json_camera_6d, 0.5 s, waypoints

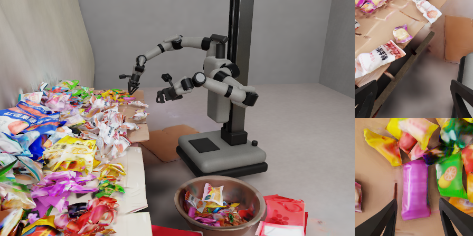R -324 -174 2155, -34 92 18, -26 -28 92, 51. L -71 -102 1687, -53 31 79, 77 -23 60, 89. Camera 613, 0 -94 -34
{"right": {"position": [-0.324, -0.174, 2.155], "rotation": [-0.904, -0.264, -0.336, -0.263, -0.278, 0.924], "gripper": 0.051}, "left": {"position": [-0.071, -0.102, 1.687], "rotation": [-0.367, -0.923, 0.118, 0.766, -0.228, 0.601], "gripper": 0.089}}

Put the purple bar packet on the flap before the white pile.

{"right": {"position": [-0.336, -0.150, 2.161], "rotation": [-0.903, -0.269, -0.334, -0.258, -0.280, 0.925], "gripper": 0.052}, "left": {"position": [-0.071, -0.103, 1.687], "rotation": [-0.365, -0.923, 0.120, 0.766, -0.225, 0.602], "gripper": 0.090}}
